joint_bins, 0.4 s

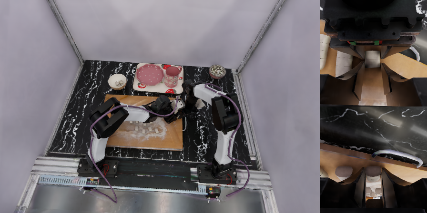R joints 21 117 81 -55 -8 87, 318 -116 31, -8 13 -99, -92 -40 2, 33. L joints -49 115 62 17 16 11, 306 -89 37, 32 -75 -58, -92 -39 0, 33. Camera -162 1 934, 51 0 -86, 4 -100 2

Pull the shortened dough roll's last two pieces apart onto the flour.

123 126 134 120 129 123 0 132 106 114 120 131 130 0
